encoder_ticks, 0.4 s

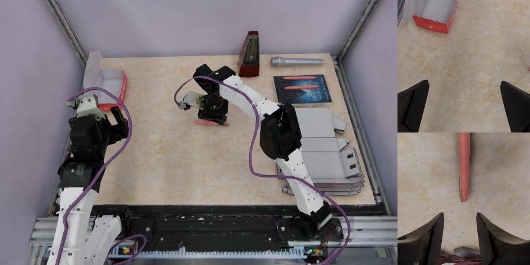R joints 38 138 129 -72 0 -46, 398 -30 73, 10 10 -99, 99 -12 9, 40. L joints 0 39 44 -28 -7 -12, 268 319 248, 91 12 -40, 19 -97 15, 89. Camera -165 19 969, 49 3 -87, 0 -100 -4
2479,3620,3516,1231,2053,1528,40,2043,2487,2547,1733,1965,1909,89

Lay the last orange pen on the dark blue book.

2497,3712,3666,1202,2068,1540,42,2043,2487,2547,1733,1965,1909,89
